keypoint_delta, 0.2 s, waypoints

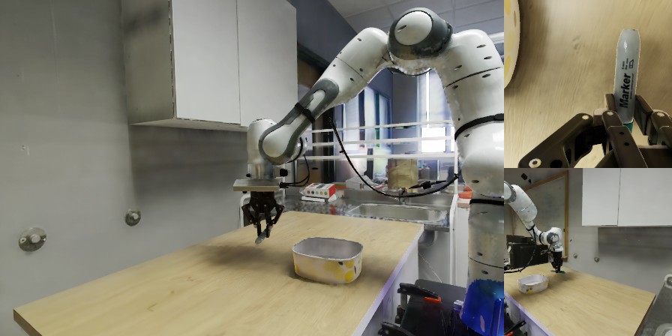R 27 249 910, 0 100 2, -95 -1 32, 20. Camera 326, 0 5 100, 100 4 0

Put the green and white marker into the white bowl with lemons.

R549467469483499502520500486
